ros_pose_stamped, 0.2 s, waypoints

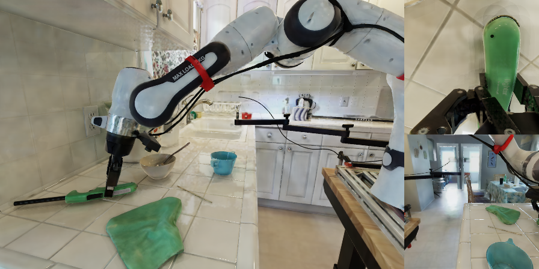R 791 188 20, 21 18 -96, -61 79 2, 37. Camera 402 618 311, 25 -94 -23, -96 -27 1
pose: {position: {x: 0.7914, y: 0.1885, z: 0.0204}, orientation: {x: -0.320, y: 0.937, z: 0.053, w: 0.128}}
gripper: {position: 0.0370}

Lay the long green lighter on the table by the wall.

pose: {position: {x: 0.7906, y: 0.1917, z: 0.0184}, orientation: {x: -0.329, y: 0.935, z: 0.045, w: 0.121}}
gripper: {position: 0.0000}
